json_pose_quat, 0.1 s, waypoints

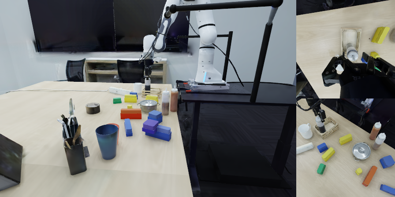R 448 -33 155, -1 1 -100, 11 99 0, 72. Camera 282 1336 430, 12 -94 -31, -99 -12 0
{"arm": {"position": [0.448, -0.033, 0.155], "rotation": [0.004, -0.057, -0.998, -0.003], "gripper": 0.072}}

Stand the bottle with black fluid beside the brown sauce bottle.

{"arm": {"position": [0.456, -0.035, 0.130], "rotation": [0.000, -0.061, -0.998, -0.002]}}
